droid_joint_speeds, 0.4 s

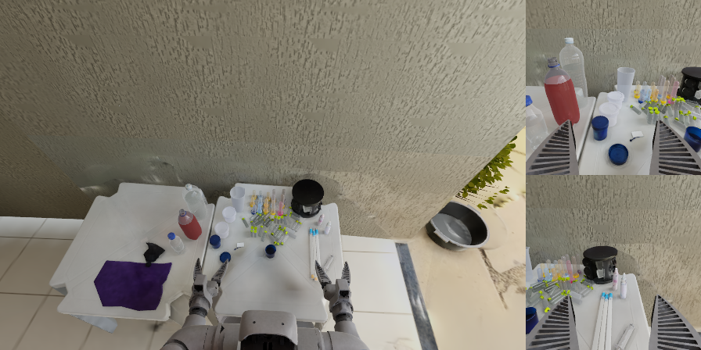R joints -127 3 9 -164 6 -16 5, 345 -266 232, 94 -1 -34, -1 -100 1, 119. L joints 128 -3 -8 -163 -6 17 -5, 340 258 217, 93 0 -37, 0 -100 1, 119. Camera -72 -3 1317, 64 4 -76, 4 -100 -2

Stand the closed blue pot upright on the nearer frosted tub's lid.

[0.39, -0.13, 0.08, -0.05, 0.05, -0.51, 0.07, 0.50, -0.27, 0.07, -0.28, 0.10, -0.17, 0.23, -0.18, 0.36]
